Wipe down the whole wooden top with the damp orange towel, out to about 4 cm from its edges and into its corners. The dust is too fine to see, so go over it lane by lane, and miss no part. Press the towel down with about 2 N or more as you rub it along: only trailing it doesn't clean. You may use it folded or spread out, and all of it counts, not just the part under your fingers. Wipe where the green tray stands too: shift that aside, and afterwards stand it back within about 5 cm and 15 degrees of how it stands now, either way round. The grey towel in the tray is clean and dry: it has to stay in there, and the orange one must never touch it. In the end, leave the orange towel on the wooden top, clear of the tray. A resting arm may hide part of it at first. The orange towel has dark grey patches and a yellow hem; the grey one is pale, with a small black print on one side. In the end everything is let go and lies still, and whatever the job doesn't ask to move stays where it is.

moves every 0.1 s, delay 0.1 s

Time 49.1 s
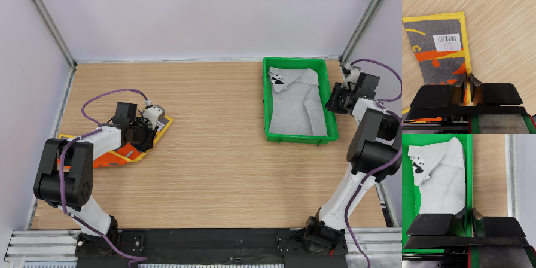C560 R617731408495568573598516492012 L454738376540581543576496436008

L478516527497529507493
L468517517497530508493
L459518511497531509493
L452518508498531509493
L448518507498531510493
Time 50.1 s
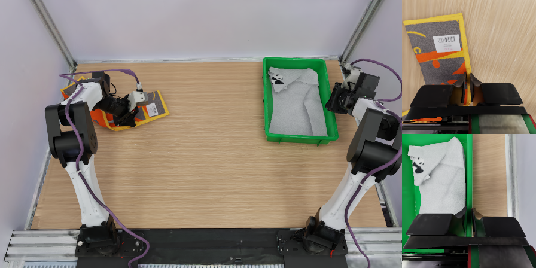C560 R617731408495568573598516492012 L437738396559580513525498403008

L439521504500527510493
L446521497499522510493
L452521492498518511493
L462521490498513511493
L468521491497509512493
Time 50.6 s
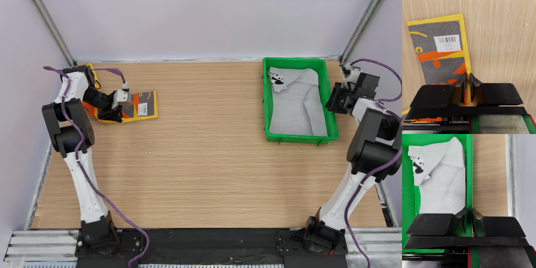C560 R617731408495568573598516492012 L423739400562578500499501400008

L471521493497506513493
L472521494497504513493
L472521494496503513493
L472521494496503513493
L472521494496502513493
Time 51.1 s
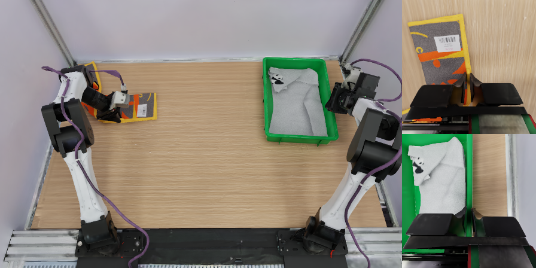C560 R617731408495568573598516492012 L423739400562578498495502400008

L472521494496502513493
L472521494496502513493
L492520487493503510493
L511518480490505508493
L524518476491509508493
L535517473492512508493
L550517474493516507493
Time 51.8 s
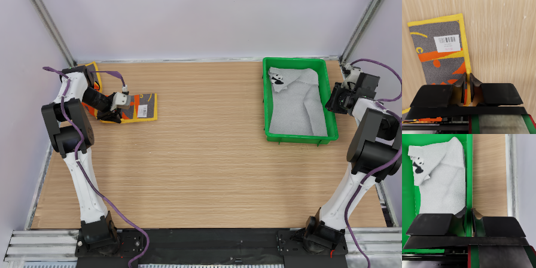C560 R617731408495568573598516492012 L424739399561580498492503400008

L559517480495518505493
L562517482496519504493
L563517483497519503493
L561517478497518503493
L559516473497518502493
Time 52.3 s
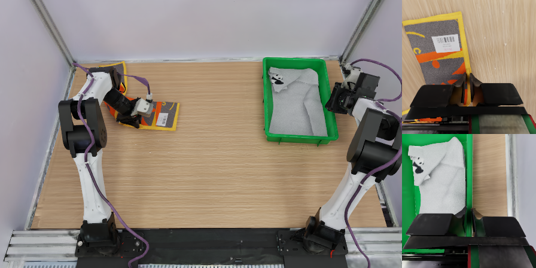C560 R617731408495568573598516492012 L443739392555582484472500404008

L551516462496518503493
L544516453496517503493
L536515445496517503493
L531514441496517504493
L533514448498517503493
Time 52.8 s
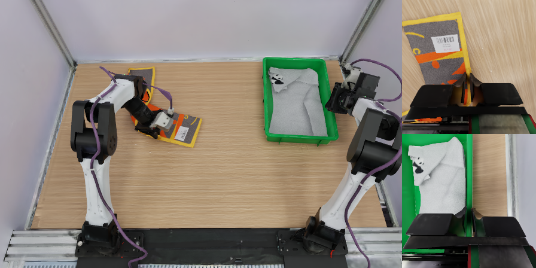C560 R617731408495568573598516492012 L460738378551582473455499411008

L536513455499517503493
L543513476501517502493
L548513494504516501493
L553514516505514500493
L557514533506513500493
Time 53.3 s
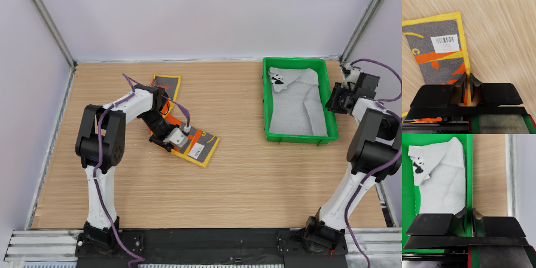C560 R617731408495568573598516492012 L472738366545582465441498419008

L554516548507510500493
L549517557508507499493
L532519559509501500493
L518520559509496500493
L498521549508491503493
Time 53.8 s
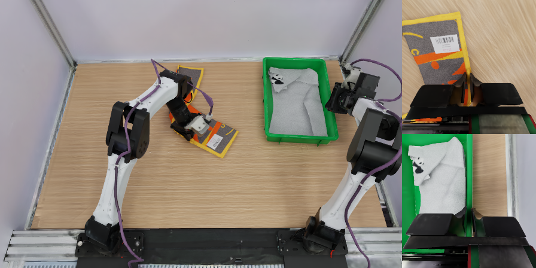C560 R617731408495568573598516492012 L490738378542581459435495424008

L483522545507486504493
L467523535506480506493
L454523530506475508493
L449523530507471509493
L445523531506469512493
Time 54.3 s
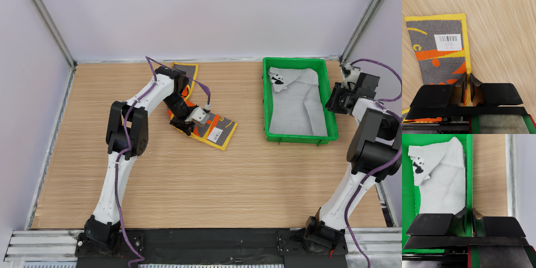C560 R617731408495568573598516492012 L488738383551579465449495414008

L452523538506467512493
L459523542507467511493
L472522547507467510493
L480522552508467510493
L489522553508466509493
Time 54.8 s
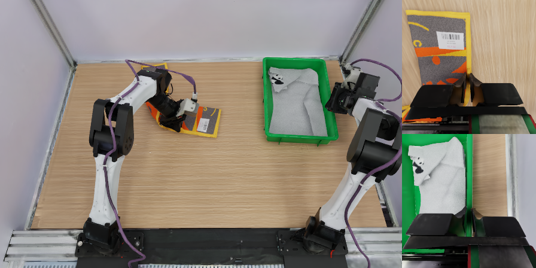C560 R617731408495568573598516492012 L480738389559579482482491402008

L496523553508466509493
L495524550509465510493
L494525547509465511493
L480528540508464514493
L466530535506463516493
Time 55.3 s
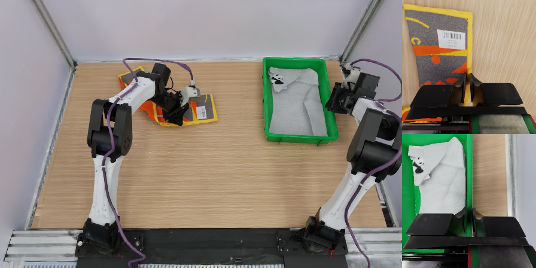C560 R617731408495568573598516492012 L481738396561579498516485402008

L457531530505462517493
L450532527504462518493
L444533526503461519493
L437533526501460519493
L431534525500460520493
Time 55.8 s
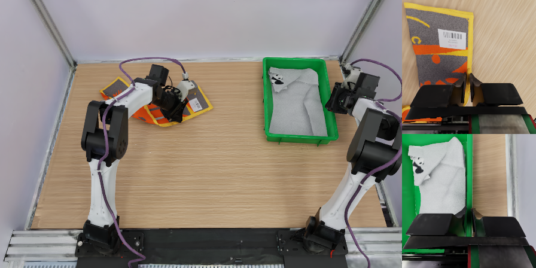C560 R617731408495568573598516492012 L480738401557580520550485415008

L427534522499460520493
L425535517497460520493
L424535513495461520493
L425535509494463519493
L427536504493466518493
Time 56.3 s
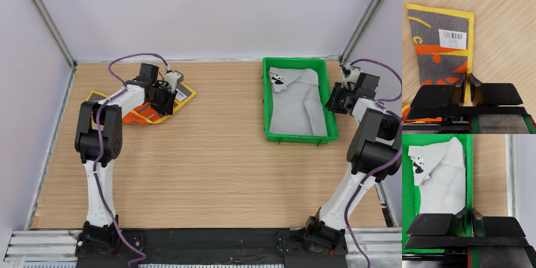C560 R617731408495568573598516492012 L469738411544580540577489438008

L433536499492470517493
L437536494490474517493
L445536490490480516493
L453536486489484516493
L458535484489488515493
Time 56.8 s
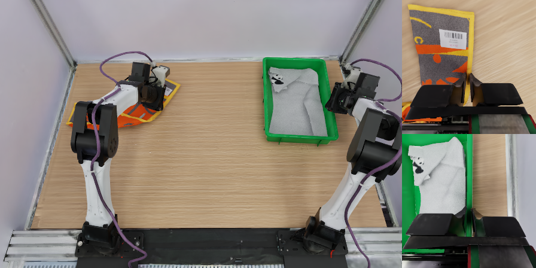C560 R617731408495568573598516492012 L460738416532580550590491457008

L462535483489490514493
L463535482489491514493
L464535482489492513493
L464535482489492513493
L465535482489492513493
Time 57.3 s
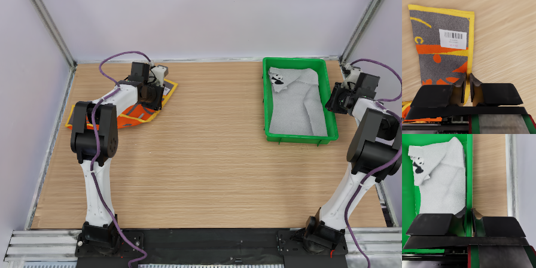C560 R617731408495568573598516492012 L459738416530581551591492459008

L465535482489492513493
R499494500 L482517491494496507534
R498488499500500501490 L500500500500500500534
R489484497500501502490 L499491500500500500530
R482481494500503502490 L497484499
R466482491501505501490 L495465496
R452487488501507501490 L494445495501499501500
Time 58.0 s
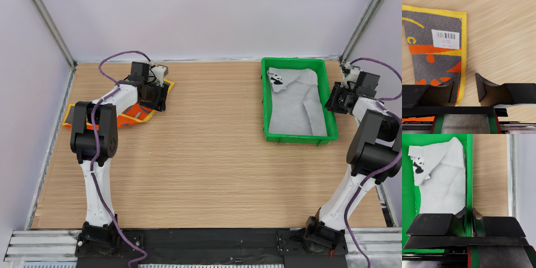C560 R615728407495568573598516492012 L459738416530581550591491459041

R443496483501510502490 L490428486507499500500
R443499485502512502490 L487412482515498499500
R447498487503515501490 L482400475526498497500
R452494490505517500490 L479397471532497495500
R453491493506518500490 L478402469536497494500
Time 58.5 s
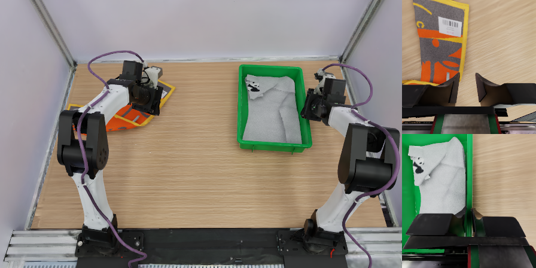C560 R589728398496572570598516489012 L454725401529583548592490461041

R453491492506519500490 L479406473538498493500
R453493492506519500490 L483412478538499493500
R453493491506520500490 L486415480536500494500
R454494490506520500490 L491425488532501495500
R455495488506521500490 L494435494528502496500
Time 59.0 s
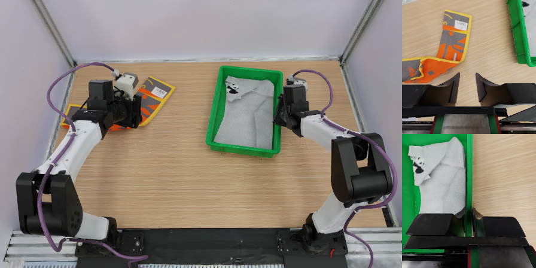C560 R565727392503571571597515481012 L444704382530565570594495465041

R456496487505521500490 L498450504522503498500
R457495487505522500490 L501461509517503499500
R457494490505522500490 L502466512515503499500
R456493495506522499490 L502466512515503500500
R461497498506521499490 L502466512515502500500
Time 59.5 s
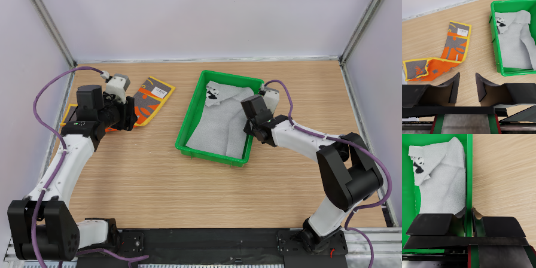C560 R544727383509571569595514473012 L443698379531558575594496465041

R468501498506521498490 L502466513515502500500
R483508501506519497490 L501468512514502500500
R493512505506517495490 L501472510512502500500
R503515509507515495490 L500479508509501500500
R508516510506512494490 L500487506506500500500
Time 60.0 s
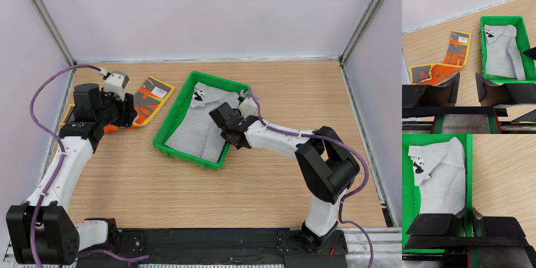C560 R526728379515572568591517463012 L444692381533551580593498463041

R512513509505510493490 L500492504
R511511508505509494490 L500496502
R511509507505508494490 L499498501
R511508507504507494490
R511507507504507494490
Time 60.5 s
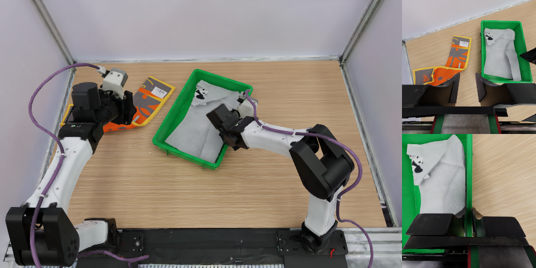C560 R526730380517571568590517460012 L444690382533548581593500462041

R511507507504507494490
R511506506504506494490
R510503504503505494490
R509503503502504495490
R509503502501503495490
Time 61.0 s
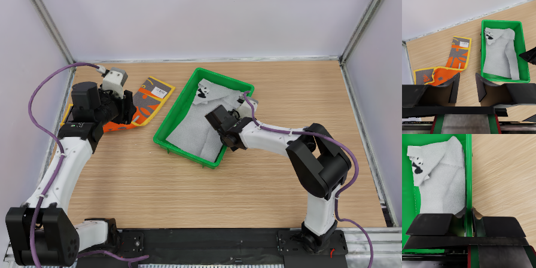C560 R526731382521568570589517457012 L444690382533547582593500462041

R508503500500502496490
R507503499500501496490
R505503498499500497490
R505503498499500497490
R504503498
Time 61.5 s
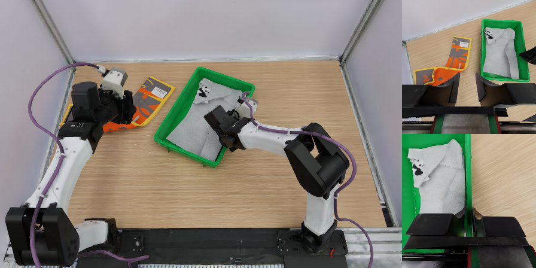C560 R527731382524566571588516455012 L444690382533547582593500462041

R504503497
R503503497
R503503497
R503503497498499498533
R503503497498499498533
R502503497498499499530
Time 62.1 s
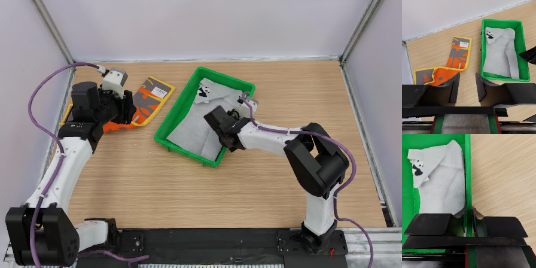C560 R527731382525566571588516455014 L444690382533547582593500462041

R501501498
hold
hold
R498499498
R498491498
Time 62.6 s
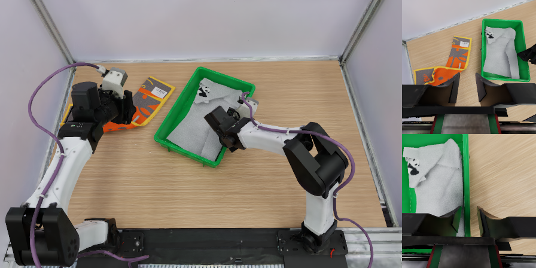C560 R528732382526566570588513455044 L443690382533547582593500463041

R499483497
R500467497
R500451498
R499440499503496503500
R500438498504493502500
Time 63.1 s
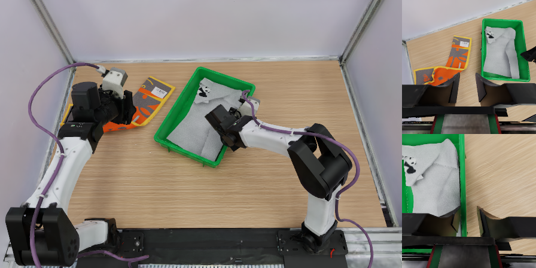C560 R530730380528568568589509455044 L443690382533548582593500463041

R507444489505485499500
R511450482505478495500
R515453476505472493500
R516455475506468492500
R511458480507468493500
